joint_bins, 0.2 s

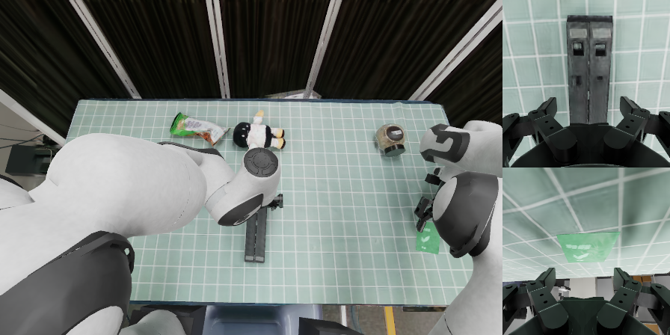R joints -10 45 -18 -99 -3 92 -64, 372 -504 39, -78 12 -62, -15 -99 0, 77. L joints 4 15 -30 -147 20 158 -94, 384 28 42, -1 0 -100, 8 -100 0, 85. Camera 167 24 852, 39 4 -92, 12 -99 0

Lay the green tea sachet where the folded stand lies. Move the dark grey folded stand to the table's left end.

127 130 128 128 128 130 128 231 126 130 130 127 132 131 124 255
